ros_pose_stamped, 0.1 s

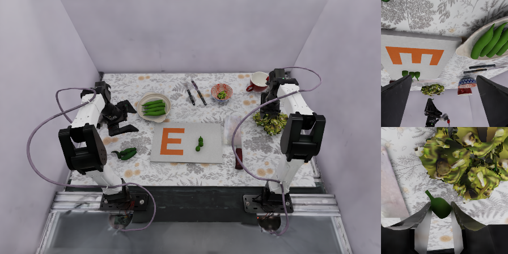R 381 -329 108, 28 -5 -96, -15 -99 1, 25. L 329 284 134, 13 -26 -96, 97 24 7, 93. Camera -198 2 934, 53 2 -85, 2 -100 -2
right_pose: {position: {x: 0.3810, y: -0.3289, z: 0.1084}, orientation: {x: 0.987, y: -0.074, z: 0.143, w: 0.016}}
right_gripper: {position: 0.0255}
left_pose: {position: {x: 0.3292, y: 0.2838, z: 0.1336}, orientation: {x: 0.615, y: 0.775, z: -0.062, w: 0.136}}
left_gripper: {position: 0.0925}

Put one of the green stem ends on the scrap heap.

right_pose: {position: {x: 0.3972, y: -0.3725, z: 0.1097}, orientation: {x: 0.982, y: -0.103, z: 0.156, w: 0.022}}
right_gripper: {position: 0.0188}
left_pose: {position: {x: 0.3291, y: 0.2836, z: 0.1336}, orientation: {x: 0.615, y: 0.774, z: -0.062, w: 0.136}}
left_gripper: {position: 0.0927}
